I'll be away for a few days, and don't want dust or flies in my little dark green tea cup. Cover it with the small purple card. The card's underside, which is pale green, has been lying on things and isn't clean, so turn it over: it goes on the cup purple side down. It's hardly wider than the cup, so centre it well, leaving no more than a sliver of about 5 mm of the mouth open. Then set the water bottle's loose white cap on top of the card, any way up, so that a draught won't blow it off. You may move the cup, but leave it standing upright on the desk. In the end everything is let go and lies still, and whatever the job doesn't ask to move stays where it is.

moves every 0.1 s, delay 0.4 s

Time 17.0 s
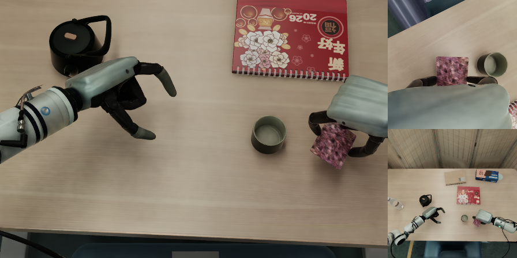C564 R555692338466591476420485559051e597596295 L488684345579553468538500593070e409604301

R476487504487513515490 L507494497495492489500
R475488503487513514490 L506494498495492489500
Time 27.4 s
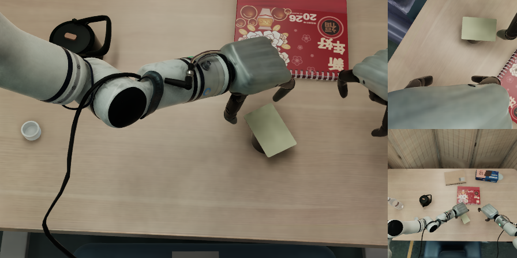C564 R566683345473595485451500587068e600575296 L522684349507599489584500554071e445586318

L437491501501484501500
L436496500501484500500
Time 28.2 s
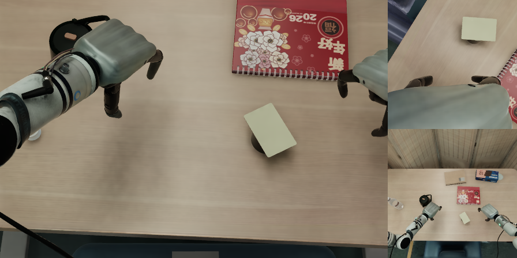C564 R566683345473595485451500587068e600575296 L473676349509599494554500584070e421575314

L441524500501484501500
L454530499500485501500
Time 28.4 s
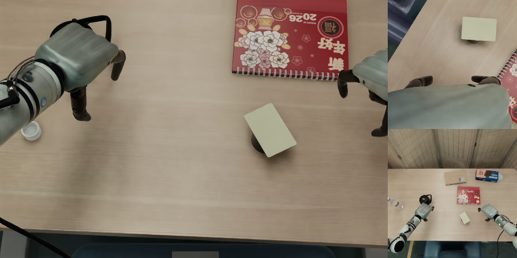C564 R566683345473595485451500587068e600575296 L461678349509599495544500590068e415577312

L465534499500486501500
L482530499501489500500
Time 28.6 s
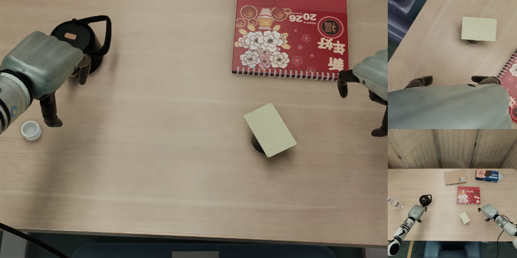C564 R566683345473595485451500587068e600575296 L448682349509600497533500594068e409581308

L492524500501490500500
L500512500500494500500
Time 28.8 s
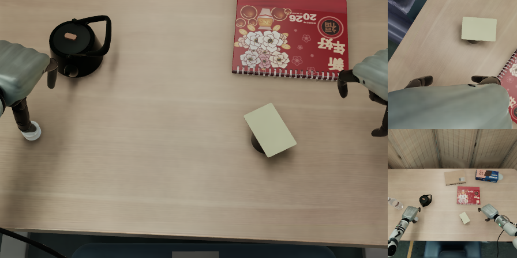C564 R566683345473595485451500587068e600575296 L438688349508600498523500597068e406586306

L501503501
L500498502
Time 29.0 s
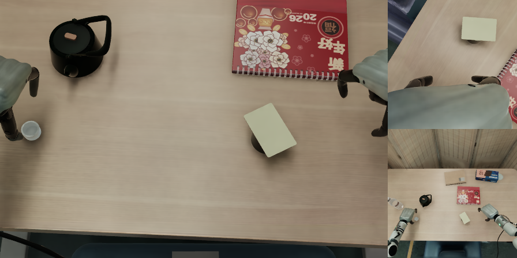C564 R566683345473595485451500587068e600575296 L433695349508600499515500599068e406592304

L501498502
L501498502
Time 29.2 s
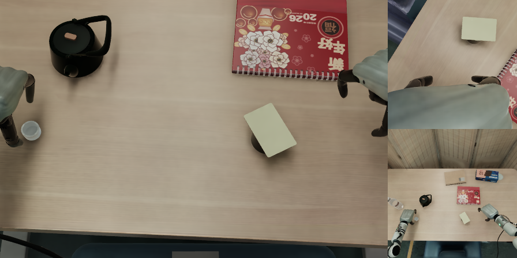C564 R566683345473595485451500587068e600575296 L433698349508600499510500599068e406595303

L501498502
hold
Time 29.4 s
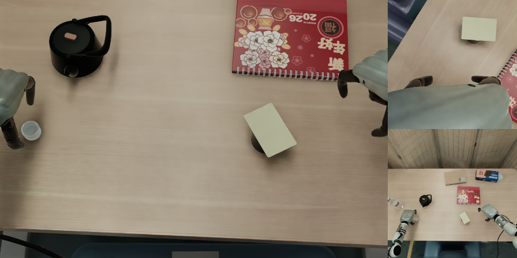C564 R566683345473595485451500587068e600575296 L433698349508600499510500600068e407596303

hold
hold
hold
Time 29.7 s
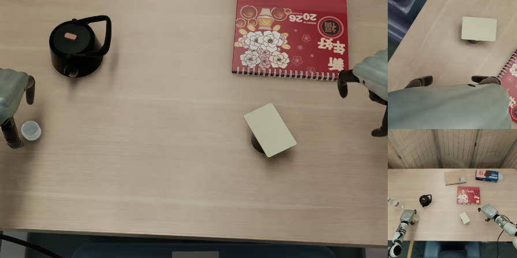C564 R566683345473595485451500587068e600575296 L433698349508600499510500600068e407596303

L499507501501500500491
L499513501501500500491
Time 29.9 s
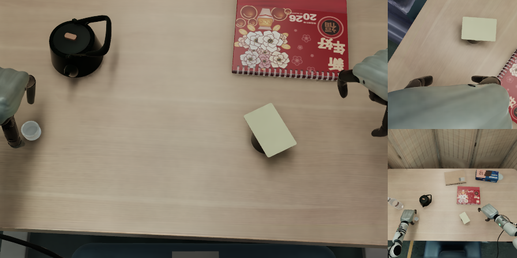C564 R566683345473595485451500587068e600575296 L433698349508600499510500600068e407596303

L499519499500500499491
L500522498499500499494
L499515497
L501510497
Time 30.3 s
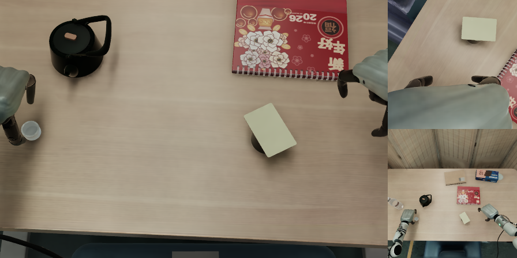C564 R566683345473595485451500587068e600575296 L433700350508600501509499600059e407598303

L500510499
L500509498499501500483
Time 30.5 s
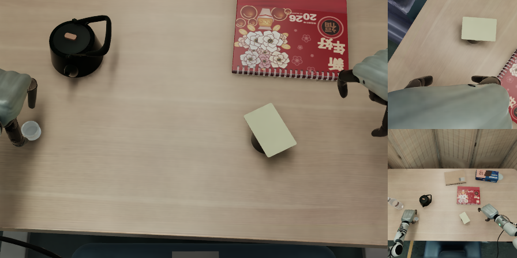C564 R566683345473595485451500587068e600575296 L432703350509600501509499600053e408601302

L500506497499501500483
L499503498500500500476
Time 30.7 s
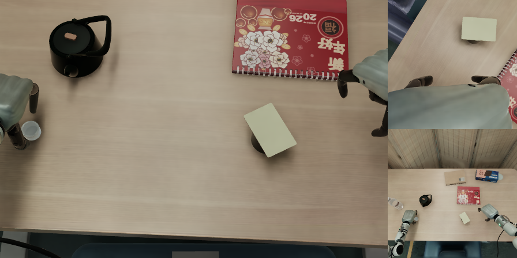C564 R566683345473595485451500587068e600575296 L433705350509600500509499600053e409603302

L499503498500500500482
L499502499500500500490
